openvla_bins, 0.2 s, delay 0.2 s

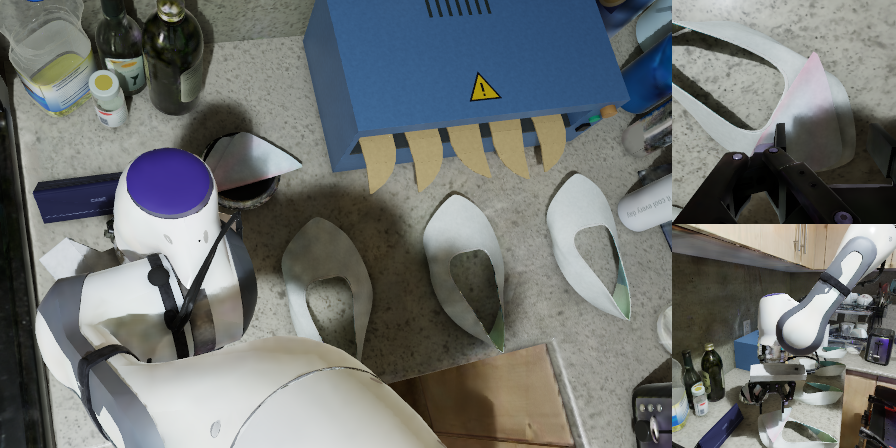R -246 73 818, -32 32 89, -66 -75 4, 62. Camera 953, 22 -27 -94

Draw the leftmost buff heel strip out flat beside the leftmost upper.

151 111 138 142 124 114 180
